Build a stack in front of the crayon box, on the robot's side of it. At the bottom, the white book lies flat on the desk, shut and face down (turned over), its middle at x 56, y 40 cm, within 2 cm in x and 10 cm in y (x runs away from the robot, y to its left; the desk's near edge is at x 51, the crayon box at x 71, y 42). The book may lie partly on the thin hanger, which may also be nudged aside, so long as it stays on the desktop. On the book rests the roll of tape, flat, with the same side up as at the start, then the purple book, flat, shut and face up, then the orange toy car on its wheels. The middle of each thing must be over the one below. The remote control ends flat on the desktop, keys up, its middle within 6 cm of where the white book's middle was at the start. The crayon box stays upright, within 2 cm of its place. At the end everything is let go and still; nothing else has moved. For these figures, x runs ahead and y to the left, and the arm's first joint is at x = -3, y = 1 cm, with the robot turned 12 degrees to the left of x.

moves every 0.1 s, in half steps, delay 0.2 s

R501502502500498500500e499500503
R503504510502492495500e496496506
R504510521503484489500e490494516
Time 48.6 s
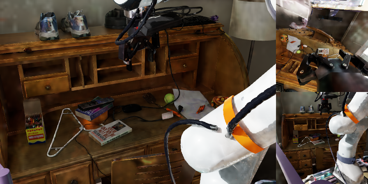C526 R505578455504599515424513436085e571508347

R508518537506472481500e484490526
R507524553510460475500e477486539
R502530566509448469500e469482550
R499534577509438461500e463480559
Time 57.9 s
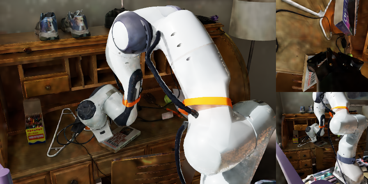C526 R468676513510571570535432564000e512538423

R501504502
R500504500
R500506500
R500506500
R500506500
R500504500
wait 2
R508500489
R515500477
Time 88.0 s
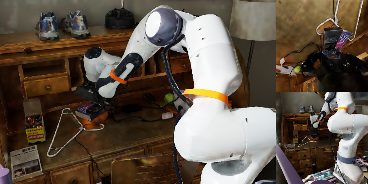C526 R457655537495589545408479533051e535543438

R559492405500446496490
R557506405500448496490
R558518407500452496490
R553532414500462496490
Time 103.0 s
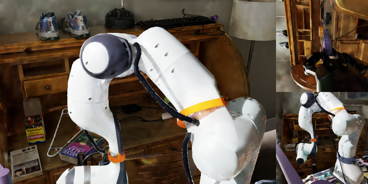C526 R447675463480509598504600492030e490552409

R481502507510498506490
R481500507508498507490
R481500507507498505490
R481498507507498505490
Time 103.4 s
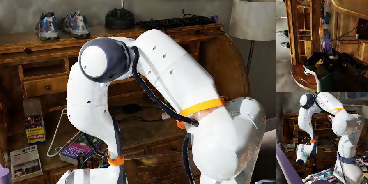C526 R447676463480507598503600493030e490554409

R483498506507498505490
R483498506507498505490
R483498506507498505490
R485496506506498504490
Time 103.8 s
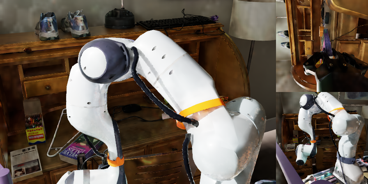C526 R447676463480507598503600494030e489555409

R487496502
R491494500
R496492500
R500492500
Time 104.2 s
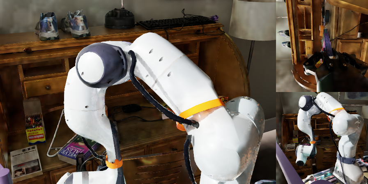C526 R445677464479504598502600496030e488557407

R503492501
R504492500
R504492500
R504492500
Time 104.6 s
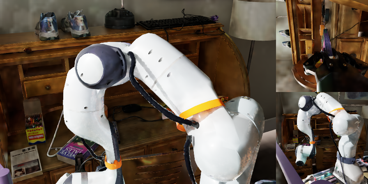C526 R444677463479504598501600496030e487557407

R504492500
R504492500
R504494500
R504494500
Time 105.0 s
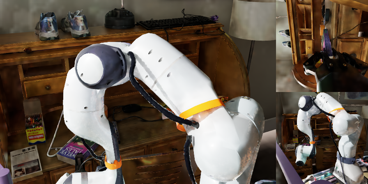C526 R444676463479504598501600496030e487557407

R504496500
R504496500
R503496501
R503496501
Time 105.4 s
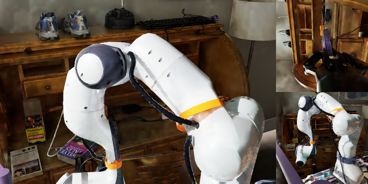C526 R445676463479503598501600497030e487557407

R501496502
hold
hold
hold
